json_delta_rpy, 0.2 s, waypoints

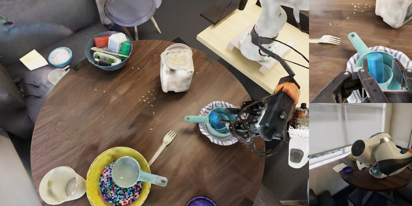R 580 170 93, 20 -74 -65, -97 -23 -3, 41. Camera 886 207 626, -30 -35 -89, -74 67 -1

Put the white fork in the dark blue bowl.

{"arm": {"position": {"x": 12.0, "y": -1.2, "z": 15.3}, "rotation": {"roll": 5.7, "pitch": -2.1, "yaw": -11.7}, "grip": 0.52}}
